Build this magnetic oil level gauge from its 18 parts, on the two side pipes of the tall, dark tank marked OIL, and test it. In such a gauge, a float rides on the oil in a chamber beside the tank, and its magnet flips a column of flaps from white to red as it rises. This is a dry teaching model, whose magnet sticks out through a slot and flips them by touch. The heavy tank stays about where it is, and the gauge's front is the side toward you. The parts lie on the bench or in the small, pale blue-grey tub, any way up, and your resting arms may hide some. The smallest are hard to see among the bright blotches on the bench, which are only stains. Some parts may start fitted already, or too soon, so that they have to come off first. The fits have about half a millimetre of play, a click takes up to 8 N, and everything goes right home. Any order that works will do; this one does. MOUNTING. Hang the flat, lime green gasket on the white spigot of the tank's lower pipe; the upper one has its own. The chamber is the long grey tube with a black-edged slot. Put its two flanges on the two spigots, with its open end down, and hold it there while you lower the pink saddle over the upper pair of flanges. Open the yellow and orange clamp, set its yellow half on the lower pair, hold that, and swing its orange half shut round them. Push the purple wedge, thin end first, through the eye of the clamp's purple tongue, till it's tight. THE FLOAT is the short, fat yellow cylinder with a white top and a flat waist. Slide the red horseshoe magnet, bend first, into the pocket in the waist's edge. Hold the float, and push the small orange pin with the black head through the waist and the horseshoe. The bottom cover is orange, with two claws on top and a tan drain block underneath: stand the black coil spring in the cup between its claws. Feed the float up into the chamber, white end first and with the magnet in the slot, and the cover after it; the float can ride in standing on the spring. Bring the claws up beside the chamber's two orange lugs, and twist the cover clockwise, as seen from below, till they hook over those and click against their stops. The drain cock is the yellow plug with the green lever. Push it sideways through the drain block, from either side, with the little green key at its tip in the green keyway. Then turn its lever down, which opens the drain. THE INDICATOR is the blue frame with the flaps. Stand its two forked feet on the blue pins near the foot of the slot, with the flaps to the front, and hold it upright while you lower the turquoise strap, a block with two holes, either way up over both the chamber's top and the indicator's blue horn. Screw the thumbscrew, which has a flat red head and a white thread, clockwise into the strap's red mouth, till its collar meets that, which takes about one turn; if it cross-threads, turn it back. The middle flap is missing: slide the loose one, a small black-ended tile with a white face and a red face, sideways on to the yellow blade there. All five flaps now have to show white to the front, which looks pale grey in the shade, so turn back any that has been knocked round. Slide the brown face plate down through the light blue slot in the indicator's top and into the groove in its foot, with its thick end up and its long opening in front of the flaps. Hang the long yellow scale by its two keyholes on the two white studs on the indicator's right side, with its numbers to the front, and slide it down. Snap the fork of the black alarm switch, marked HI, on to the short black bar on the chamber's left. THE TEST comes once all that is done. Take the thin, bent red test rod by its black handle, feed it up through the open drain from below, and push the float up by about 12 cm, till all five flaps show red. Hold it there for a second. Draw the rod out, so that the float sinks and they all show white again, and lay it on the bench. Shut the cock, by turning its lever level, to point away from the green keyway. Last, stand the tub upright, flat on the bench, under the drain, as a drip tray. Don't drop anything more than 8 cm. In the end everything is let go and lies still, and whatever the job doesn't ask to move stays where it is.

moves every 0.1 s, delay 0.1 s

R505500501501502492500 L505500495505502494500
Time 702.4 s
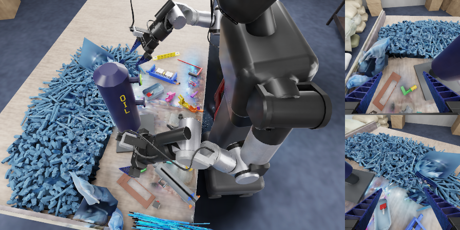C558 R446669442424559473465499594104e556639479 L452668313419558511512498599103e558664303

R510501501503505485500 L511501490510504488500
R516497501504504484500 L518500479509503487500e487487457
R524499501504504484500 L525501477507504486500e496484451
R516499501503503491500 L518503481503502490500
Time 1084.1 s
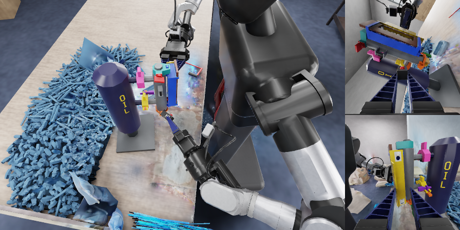C558 R494636386479495402402508520037e542592493 L494649342454492588532591526024e584627257

R481510516501519490500 L497490494507509485490
R481514520502519489500 L496489494507509485490
R483520525502519488505 L495488494507509485490
R484526529503519486500 L495488494507509485490
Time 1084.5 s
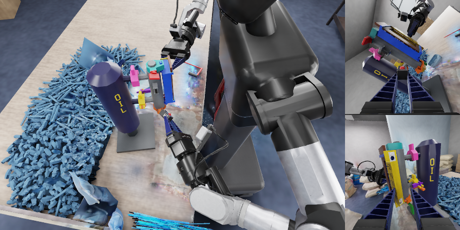C558 R489636390457494410411519541040e545588493 L493643340464490593555578530024e576621252

R486531532504518484500 L496488494507509484490
R500500500500500500500 L500500500500500500490
R500500500500500500500 L500500500500500500490
R497496505499504499500 L502497500503502495490
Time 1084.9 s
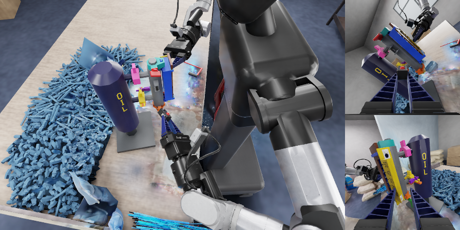C558 R489638393452498412415523547037e547586493 L492641339469489594563571530024e571618250

R501499506499503498500 L498498498
R500497503
R499496501
R501497500
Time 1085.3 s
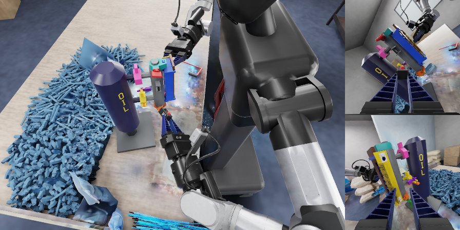C558 R489638395449497414416524549034e547584493 L492640339470488595566569530024e571618250

hold
R501501500500500500514
hold
R500500500500500500494
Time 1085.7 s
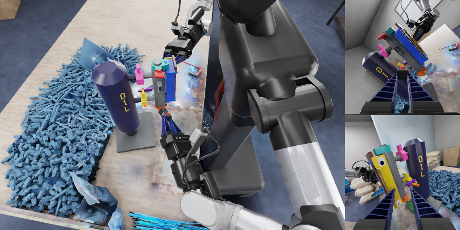C558 R490637395449497414416524549046e547584493 L492640339469488594566569530024e571618250

R500500500500500500487
R500500500500500500492
hold
hold
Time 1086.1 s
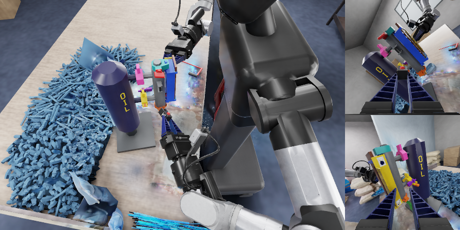C558 R490638395449497414416524549034e547583493 L492640339469488594566569530024e570618250

hold
R492511506506503498500 L500499501503503494490
R483522512511506496500 L499497501507506488490
R487522521510507495500 L498496500506505489490
R494519527507507496500 L498495500505504491490
R497522531506507495500 L499495501505504491490
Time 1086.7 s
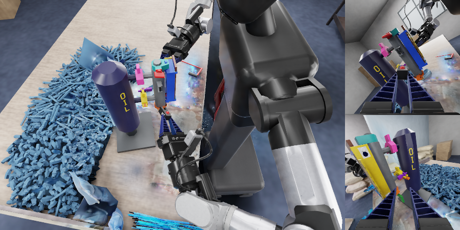C558 R485646403441512420423522560034e547580492 L492639339474484595578554531024e567619250

R498515520504505496500 L499497501503503495490
R500514521503505496500 L499496501502503495490
R502517526503506495500 L499494501504503492490
R502521532504507493500 L499493501505504491490
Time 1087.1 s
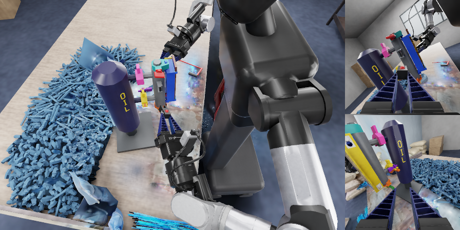C558 R484652411437518425428523566034e548577492 L492637339476481595584545530024e564619250

R501514521502505495500 L499496501503503495490
R503514521502505495500 L498495502503502495490
R505518526502506493500 L498493503504503492490
R506522531503507492500 L499492503505504492490
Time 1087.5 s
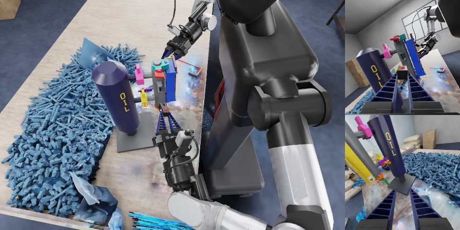C558 R485658421433526431436526572034e549575491 L491634340478478595590534528024e562619250

R504514521502505495500 L499495502503503495490
R506515520501505494500 L498496503503503494490
R508520525501506491500 L498494504505504492490
R510524529503507490500 L498493505505504492490
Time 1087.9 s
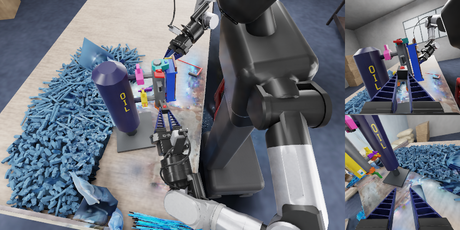C558 R488666432430536438446531578034e549574491 L490632341481473595595521525024e559620250

R506515518502505494500 L499496503503502495490
R508515517501505492500 L499497505504503494490
R511520522501507489500 L498496507505504491490
R512522524503507489500 L497496507505504492490
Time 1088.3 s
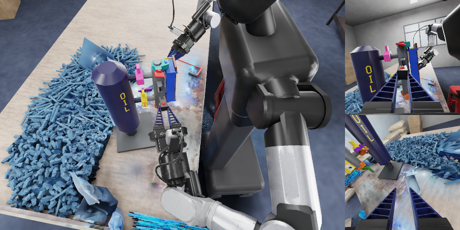C558 R491674441430546445457535583034e549573490 L490630344483469594597509521024e557622251

R514522523502507488500 L497498510504503494490
R516524523502507487500 L498499514503502494490
R512519518502505490500 L498499512502502496490
R513518517502506488500 L500499506
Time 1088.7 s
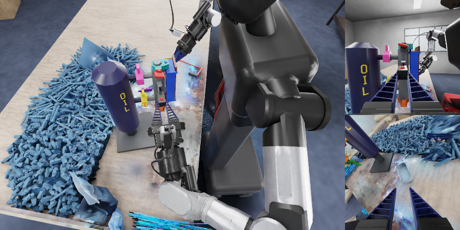C558 R497683449434558453471539588034e549572490 L489629348483466592598500518024e555624253

R517522519502508485500
R511515512501505491500
R511514511501505490500
R517520513502507485500
